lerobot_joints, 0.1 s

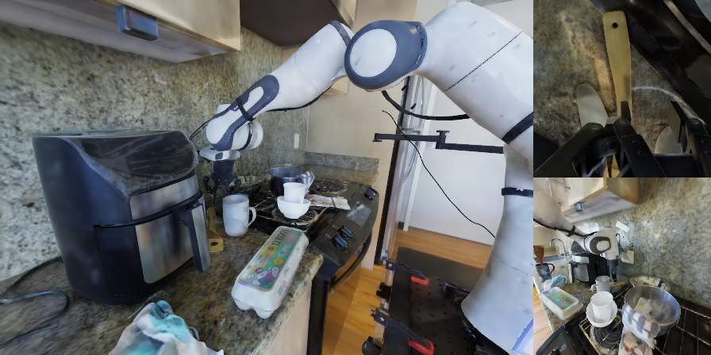R joints 5 47 -8 -79 11 134 -142, 775 -13 90, 16 4 -99, -72 -68 -14, 40. Camera 218 524 385, 53 -81 -26, -84 -55 1
{"j1.pos": 4.7, "j2.pos": 46.9, "j3.pos": -8.4, "j4.pos": -79.4, "j5.pos": 11.0, "j6.pos": 134.5, "j7.pos": -141.8, "grip.pos": 45}

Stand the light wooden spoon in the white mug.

{"j1.pos": 4.2, "j2.pos": 50.9, "j3.pos": -7.6, "j4.pos": -73.1, "j5.pos": 10.4, "j6.pos": 131.8, "j7.pos": -144.0, "grip.pos": 44}
